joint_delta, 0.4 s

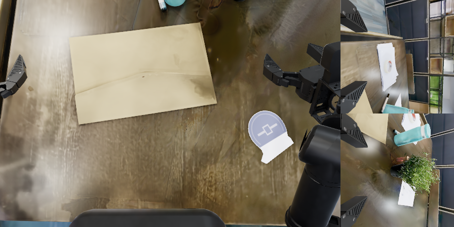R joints 4 -13 -20 -139 11 74 48, 485 -340 130, 79 21 -58, 26 -97 0, 108. L joints 16 11 28 -124 10 30 -35, 486 352 126, 94 -23 -26, -24 -97 -2, 108. Camera 152 -15 860, 22 -5 -97, -1 -100 5

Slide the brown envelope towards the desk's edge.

R504505533503500483491455 L484522505506571570505455
